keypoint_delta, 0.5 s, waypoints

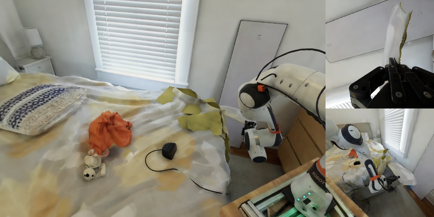R 627 746 959, 20 2 98, -32 95 5, 5. Camera 712, 2 56 83, 100 -4 0

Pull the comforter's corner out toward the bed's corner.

R483539520505514498499500499
